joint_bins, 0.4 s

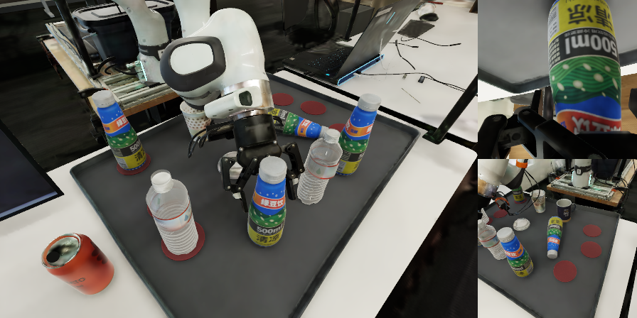R joints 5 47 -26 -95 -57 188 78, 791 -159 115, 64 -27 -72, 40 92 0, 88. Camera 943 -350 477, -55 44 -71, 64 77 -1

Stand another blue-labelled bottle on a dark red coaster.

127 129 129 129 128 128 128 127
